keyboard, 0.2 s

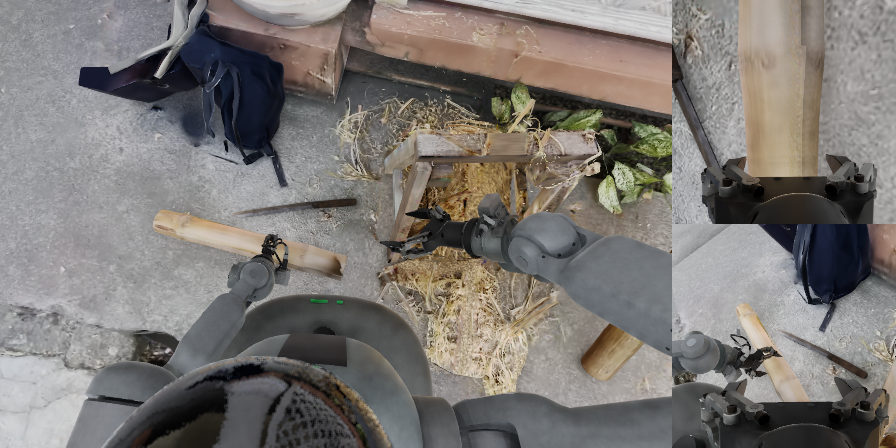R 123 813 197, -67 69 25, 62 34 71, 96. L -200 1220 223, -2 91 41, -23 40 -89, 89. Camera 1239, 0 97 25, 100 0 0

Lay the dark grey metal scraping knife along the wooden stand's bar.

R> d12 r10 w2 i1 e3 j1 L> r24 s12 z8
